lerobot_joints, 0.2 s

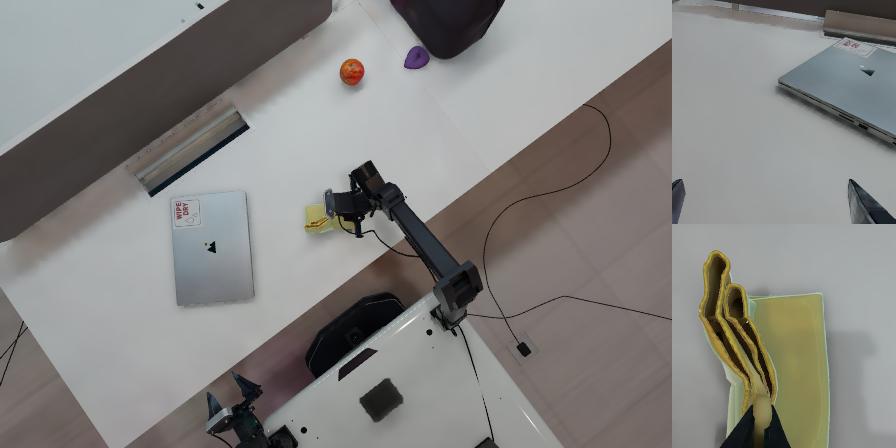R joints -2 113 90 -52 -33 -54, 429 -226 90, 21 54 -81, 84 -52 -13, 9. L joints 0 3 0 -10 -2 -8, 241 307 106, 97 3 -25, 7 -99 13, 88. Camera 355 -143 1142, 5 -5 -100, -60 -80 1
{"right_j1.pos": -2.0, "right_j2.pos": 112.7, "right_j3.pos": 89.8, "right_j4.pos": -52.5, "right_j5.pos": -33.3, "right_j6.pos": -54.2, "right_grip.pos": 10, "left_j1.pos": -0.3, "left_j2.pos": 2.9, "left_j3.pos": 0.4, "left_j4.pos": -9.9, "left_j5.pos": -2.2, "left_j6.pos": -8.1, "left_grip.pos": 100}

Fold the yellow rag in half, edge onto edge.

{"right_j1.pos": -3.5, "right_j2.pos": 119.7, "right_j3.pos": 97.6, "right_j4.pos": -53.1, "right_j5.pos": -38.3, "right_j6.pos": -56.6, "right_grip.pos": 0, "left_j1.pos": -0.3, "left_j2.pos": 2.9, "left_j3.pos": 0.4, "left_j4.pos": -9.9, "left_j5.pos": -2.2, "left_j6.pos": -8.1, "left_grip.pos": 100}
